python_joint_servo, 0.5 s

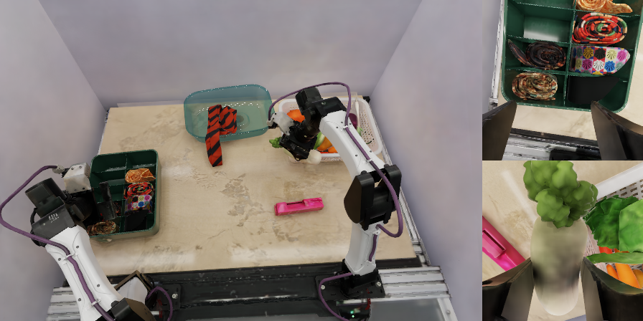R joints 14 114 109 -70 -12 -48, 405 -193 152, 18 27 -95, 89 -45 4, 49. L joints 37 58 59 -54 17 21, 217 419 191, 62 11 -78, 18 -98 1, 86. Camera -97 18 961, 51 -2 -86, -5 -100 -1
right.servo_j([0.242, 1.998, 1.908, -1.218, -0.214, -0.837])
right.gripper.move(0.049)
left.servo_j([0.646, 1.014, 1.021, -0.944, 0.295, 0.362])
left.gripper.move(0.086)

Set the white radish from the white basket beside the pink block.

right.servo_j([0.391, 1.945, 1.750, -1.196, -0.254, -0.974])
right.gripper.move(0.035)
